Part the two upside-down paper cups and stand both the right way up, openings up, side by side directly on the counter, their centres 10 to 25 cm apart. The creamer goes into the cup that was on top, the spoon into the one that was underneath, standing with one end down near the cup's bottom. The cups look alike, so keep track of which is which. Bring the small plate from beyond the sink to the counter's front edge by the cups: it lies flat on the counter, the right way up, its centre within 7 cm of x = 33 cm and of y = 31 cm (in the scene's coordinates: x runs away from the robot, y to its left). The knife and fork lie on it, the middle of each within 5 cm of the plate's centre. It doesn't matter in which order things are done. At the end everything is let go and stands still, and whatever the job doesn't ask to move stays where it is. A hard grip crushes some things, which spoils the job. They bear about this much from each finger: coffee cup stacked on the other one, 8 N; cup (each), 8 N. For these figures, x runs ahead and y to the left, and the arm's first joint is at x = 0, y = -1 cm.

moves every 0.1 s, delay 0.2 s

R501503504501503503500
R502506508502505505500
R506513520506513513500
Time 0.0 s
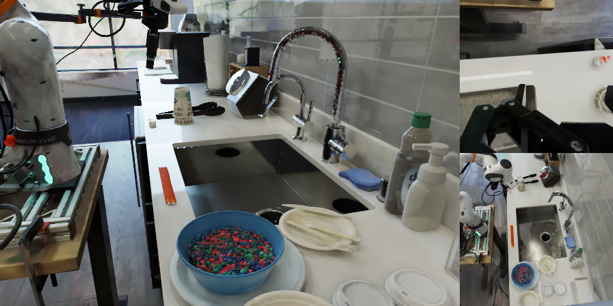C521 R432531516475595517481478596088e353433444

R511520530509520520500
R518529542513529529500
R524536551515534535500
R528542557515538540500
R531545560515539542500
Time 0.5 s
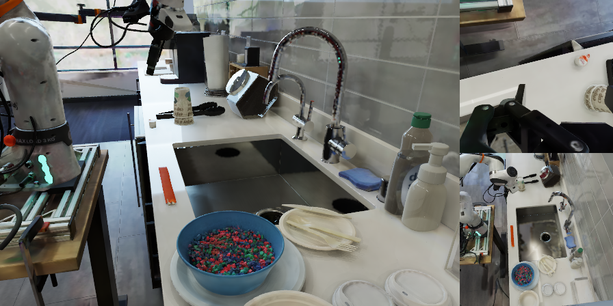C521 R433538527460583538512464593088e366431449

R532546562515539543500
R532546562516539542500
R531545561516538542500
R529543560518537541500
R527537554517533537500
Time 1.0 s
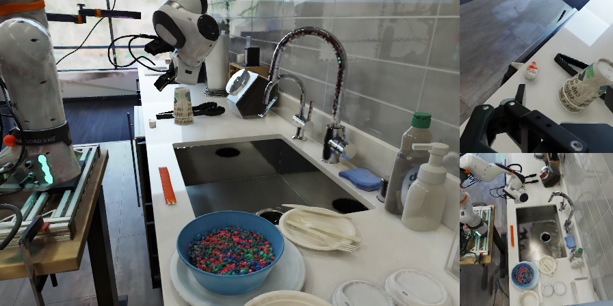C521 R441554550455547576573470562088e399433464

R525533548515530532500
R520524536512522524500
R515515527509515517500
R511505516506509510500
R509497509505505505500
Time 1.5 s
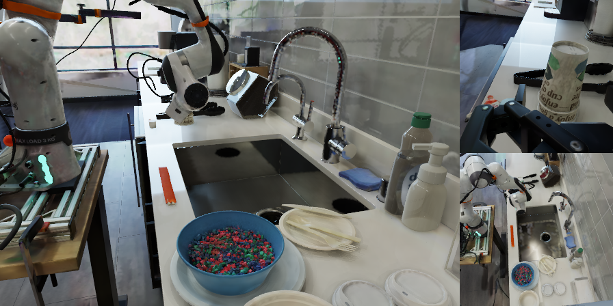C521 R447567566473519595596497528088e420444476

R507493504503503503500
R505492502503502502500
R504492501503502502500
R503493501502502502500
R502495500
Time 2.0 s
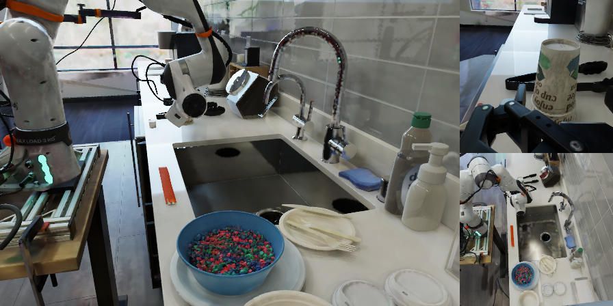C521 R449568568476516596597499524088e424448478

R500497500
R499498500
R499498499
R498499499
hold
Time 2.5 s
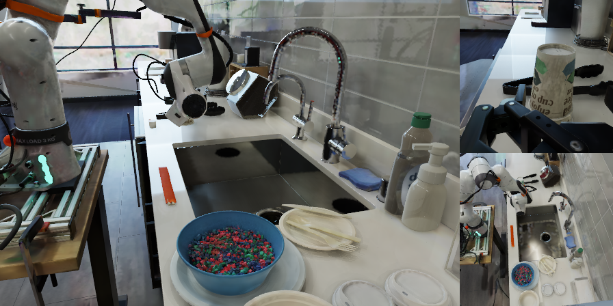C521 R450567568477514596597500523088e424448477

hold
hold
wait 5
R499499505
R498501509
R495504523
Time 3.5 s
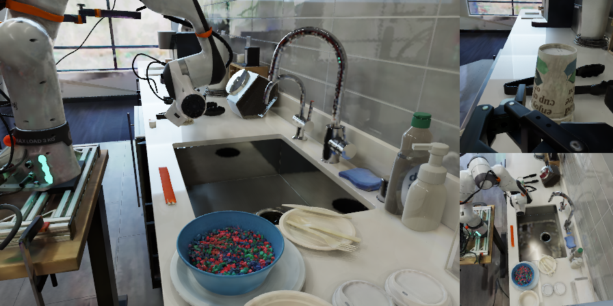C521 R450566568477514596597500523088e424447478

R493508536
R491512546
R491518551
R493521551498498499500
R495523548
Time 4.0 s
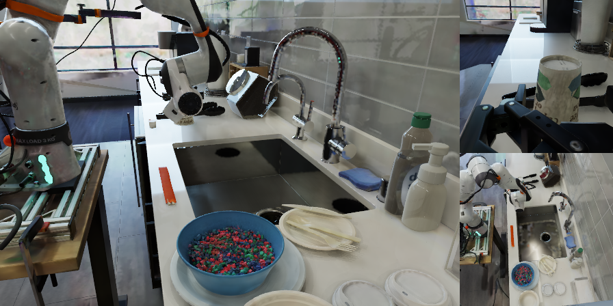C521 R446565580478512597597500522088e423448481

R498522539
R501522531
R503519520498500498481
R504518513498500498482
R504516509497500498484
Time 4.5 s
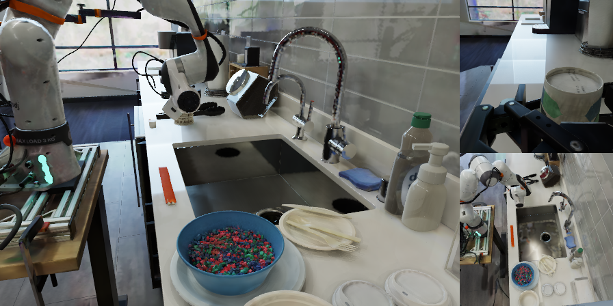C521 R443566590477511597597501523086e424451486

R504516507497500498494
R503515507498500498500
R503514507
R502513507
R501510505
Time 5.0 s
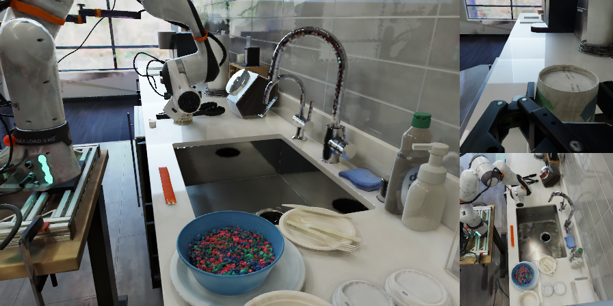C521 R444568591477513597597501523070e425453487

R500506503
R501502501
hold
R501501498
R500504498
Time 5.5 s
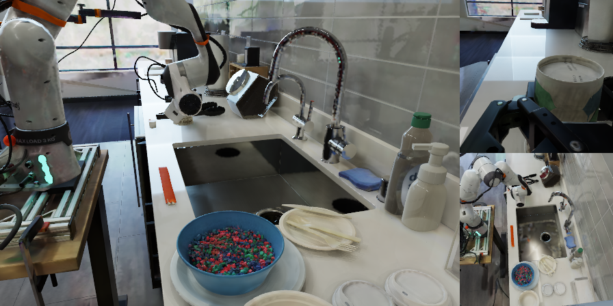C521 R444571593477513596597500523070e426455489

R500508498
R500511498
R501512498
R501512499
R502508499
R502504499
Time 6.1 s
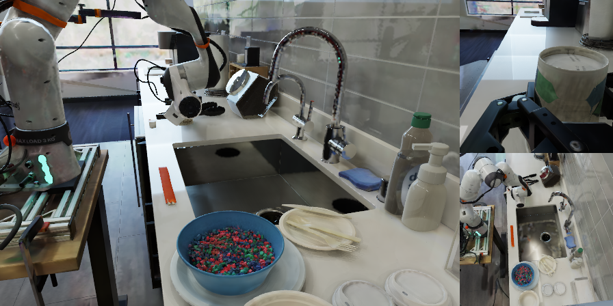C521 R444574593477514596597500523070e427456489

R501503498
R501503497
R501502497
R501502497
R500502497
R500502498
R500502498
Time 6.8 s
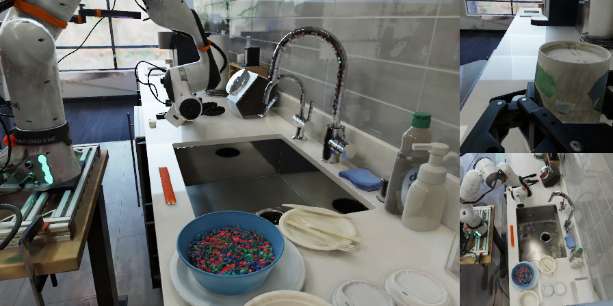C521 R444575593477514596597500523070e428457490

R500502498
R500502499
R499502499
hold
hold
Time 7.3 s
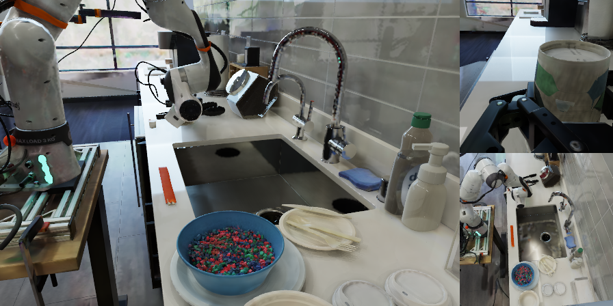C521 R445575593478513597597500523070e427457489

hold
R499498499
R498494498
R498485497
R497476497
R497465496
R496455496
R495444497
R494437497
R493438497
R491441496
R489452496497499501500
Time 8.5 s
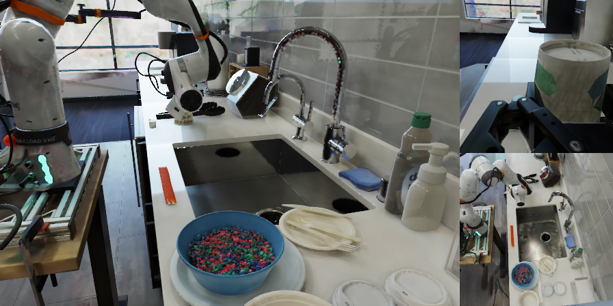C521 R446563593478512597598498522070e423451486

R488463496497499501500
R488474496498498502500
R488481497498498502500
R489486498
R490487498
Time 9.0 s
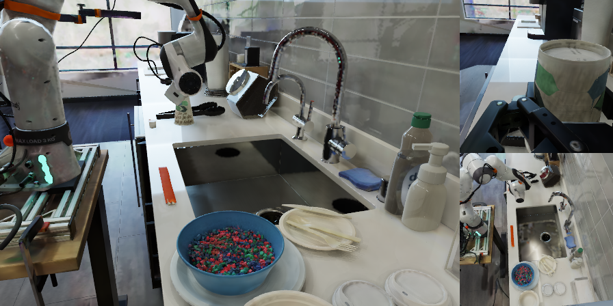C521 R446554592479513597598498522070e416444482

R490486499
R491486499
R492486499
R495489498
R498493497
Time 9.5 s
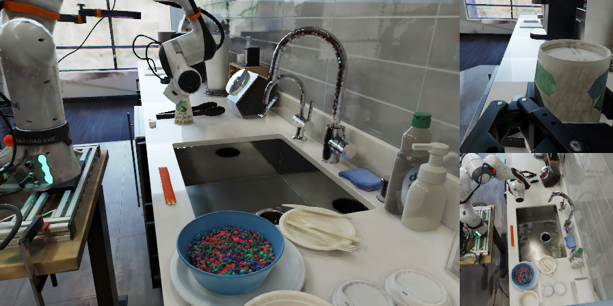C521 R444552593477514596597500523070e415443481

R500498497
R502501498
R502503500
R501502502
R500502503
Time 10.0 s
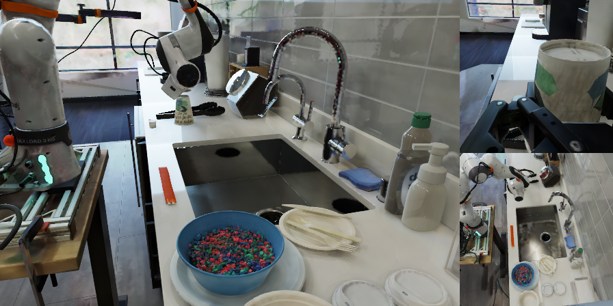C521 R443550591477515596597500523070e412441480

R500502503
R501502503
R501502502
R502502502
R502501502
R502500502
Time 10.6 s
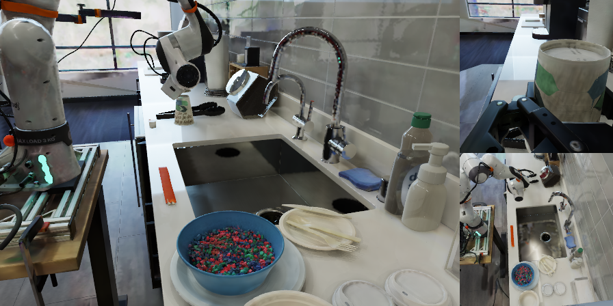C521 R443550591477515596597500523070e412441480

R502500502
R502499502
hold
hold
hold
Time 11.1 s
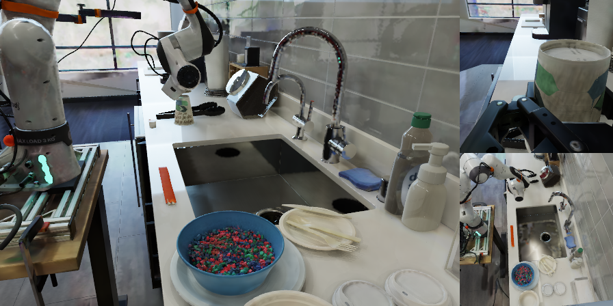C521 R444550592477514596597500523070e413442480

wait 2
R501499498501500497500
R502499497502500495500
R507497494504499488500
R511496491506499482500
R518494485509498472500
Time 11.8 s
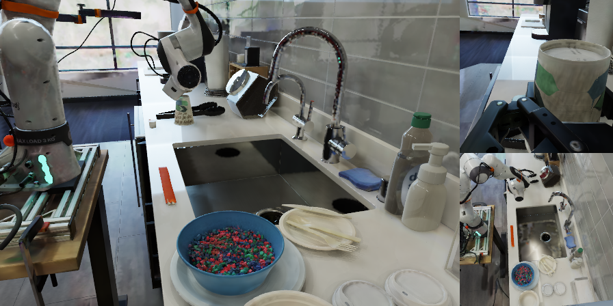C521 R444550592477514596597492524070e413442480

R523493481511498465500
R528491477514497455500
R531490474516496448500
R534489472518496442500
R536489472519496439500
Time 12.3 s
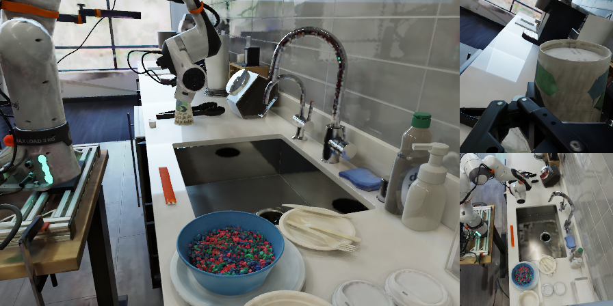C521 R453547586479509597582447522070e415442478

R537490472519496437500
R538492473519496436500
R538503474519497435500
R538515475519499435500
R539531475519501435500
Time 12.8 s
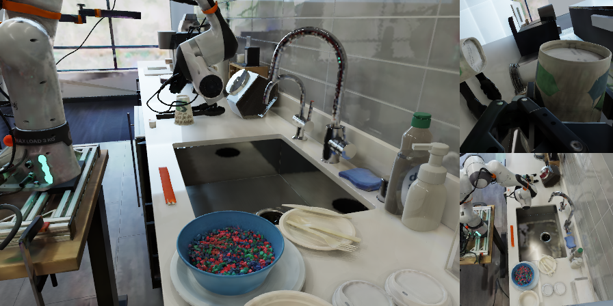C521 R467543575479501598515401505070e422445475

R539543475519502435500
R539550476519503435500
R540553476520503435500
R539552477520503436500
R539550478519503437500
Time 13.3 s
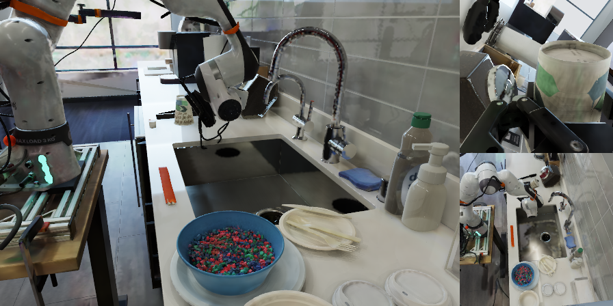C521 R480556564481494598436425483070e435458475

R538545482517503444500
R538541487516502449500
R541534499511500463500
R544529510508499474500
R545524519505498484500
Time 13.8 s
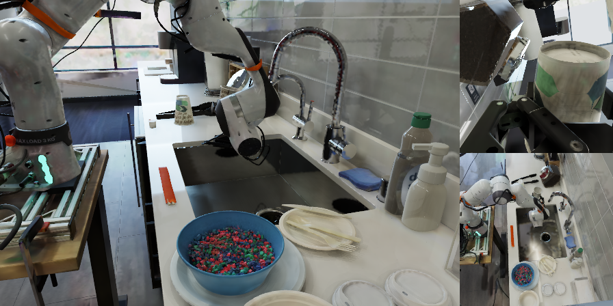C521 R494572556481487597403486479070e449478474

R544520525503498491500
R535520523502498495500
R527521519
R518521514
R512520510
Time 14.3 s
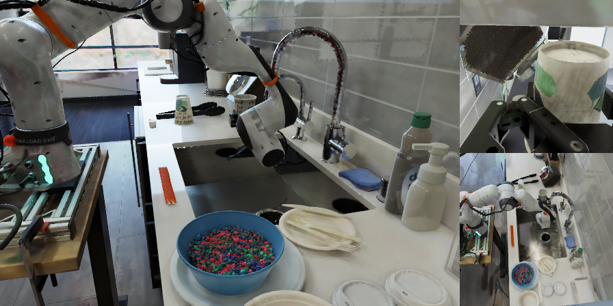C521 R508579561477485596403500477070e454493475

R508514508
R507508507
R506503506
R506500506
R505499505
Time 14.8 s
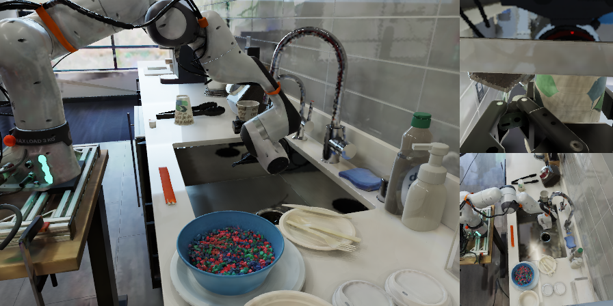C521 R509585563477485596403501477070e456500476

R504500505
R503501504
R503502504
R502502503
R502502503
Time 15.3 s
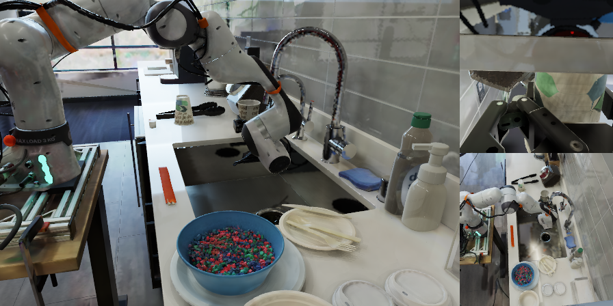C521 R510584563477485596403500476070e456501476

R501501502
hold
hold
R500500499500500499518
R500500499500500499518
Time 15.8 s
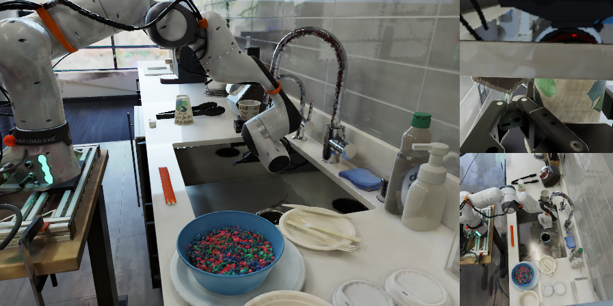C521 R511584564477486596403500477070e455501476

R500500499500500499516
R500500499500500500507
hold
hold
hold
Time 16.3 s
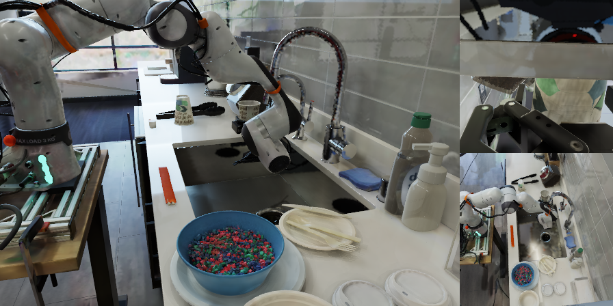C521 R511584564477486596403500477089e456501476

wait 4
R501499494
R502499490
R504497477
R506496466
R506494457
R504491453
R501490461
R498490471
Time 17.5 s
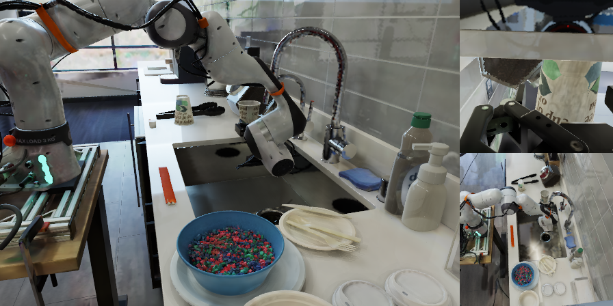C521 R516585552480487597402500480089e457501471

R494490484501497500500
R492491494501496500500
R491492498500496500500
R491492499500496500500
R491492499500496500500
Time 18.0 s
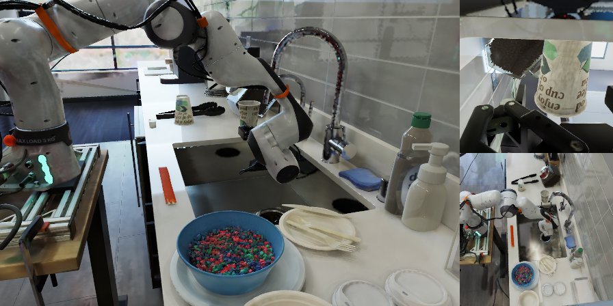C521 R517584547480486597402500480089e457501468

R491492499500497500500
R493493499
R495495499
R496497499
R497499499
R497500499
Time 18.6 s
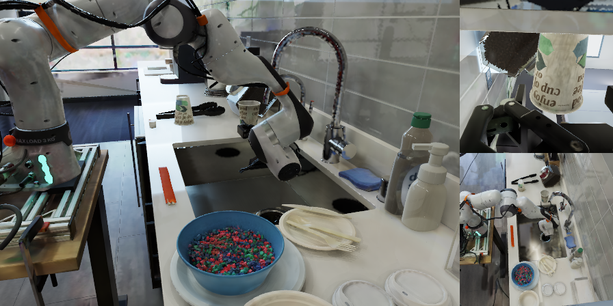C521 R515582547477486596403501477089e457500468

hold
hold
hold
hold
hold
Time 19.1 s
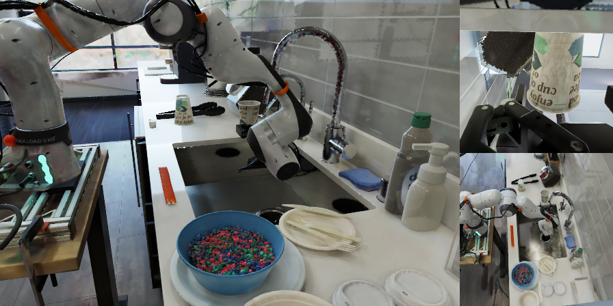C521 R514582546477486596403500477089e457498468

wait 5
R498500500499500503500
R495499500498500507500
R486496498494499518500
R477493497491498528500
R465489495486498542500
R455487493482497552500
R447486492478497561500
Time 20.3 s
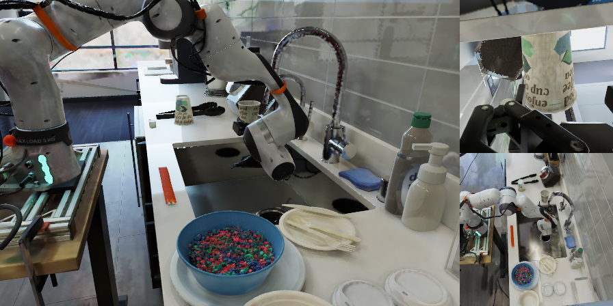C521 R508581545479486597408469476089e455491468

R441484491475496566500
R438483491474496569500
R436482491473496570500
R438485498474498570500
R441488506474499570500
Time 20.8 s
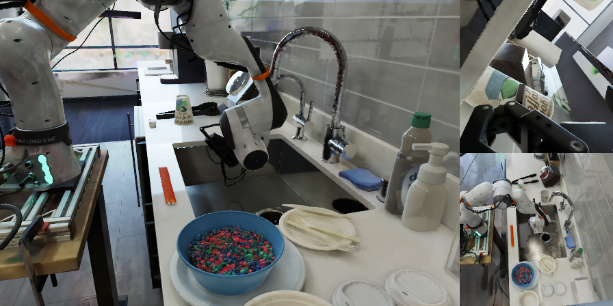C521 R490576543479495598457411487089e449475469

R446493519474502571500
R450498531474505571500
R455500540475508571500
R456501544475509570500
R459501542475509568500
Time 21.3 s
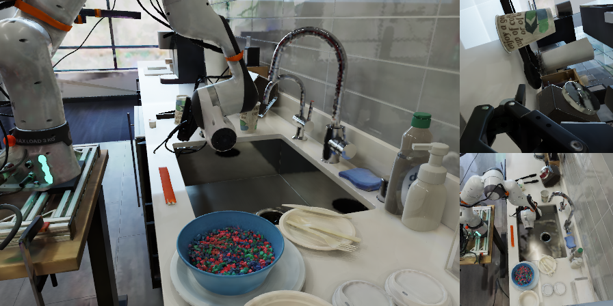C521 R469574549479507598544412516089e438460473

R463501540476509566500
R471499534479509558500
R477499529482508550500
R487499521486507536500
R494499515490506526500
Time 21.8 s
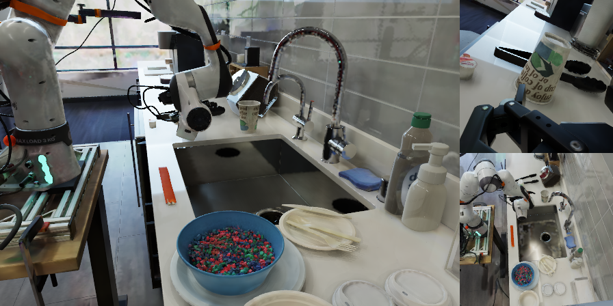C521 R452576563477517596593476527089e430453478

R502499509493504516500
R505498506496503510500
R507498505497503506500
R507498505498502504500
R508498506498502503500
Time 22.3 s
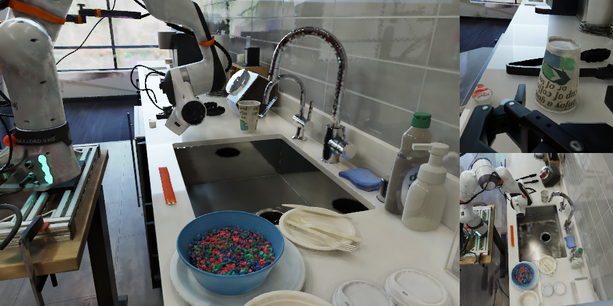C521 R449576565476520595597497525089e427451479

R508498506498502502500
R508497506
R506497505
R505498503
R504500501
